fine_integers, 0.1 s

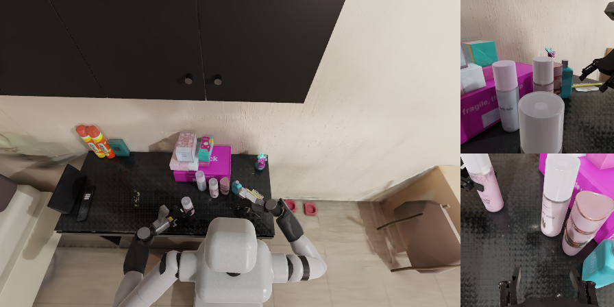R 359 -12 97, 33 72 -61, 91 -41 0, 69. L 327 245 90, 68 -68 -25, -71 -71 -1, 48. Camera -100 29 1291, 55 -1 -84, 2 -100 2
35864,-1167,9719,-20628,-13246,-10156,6879,32676,24469,8987,20088,-8399,15536,4782

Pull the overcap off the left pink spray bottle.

34459,4833,12712,-19220,-14113,-10032,7037,32656,24470,9002,20089,-8397,15538,320
